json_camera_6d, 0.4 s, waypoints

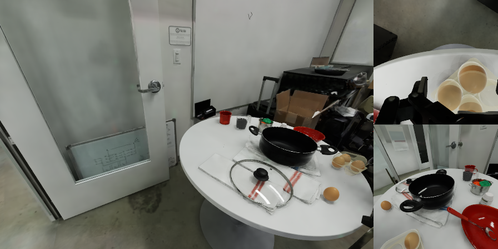R 816 151 681, -5 82 57, -45 49 -75, 84. Camera 516, 1 -89 -46
{"arm": {"position": [0.816, 0.151, 0.681], "rotation": [0.891, 0.294, -0.346, -0.451, 0.490, -0.746], "gripper": 0.084}}

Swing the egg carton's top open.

{"arm": {"position": [0.810, 0.129, 0.671], "rotation": [0.883, 0.333, -0.332, -0.464, 0.504, -0.729], "gripper": 0.084}}
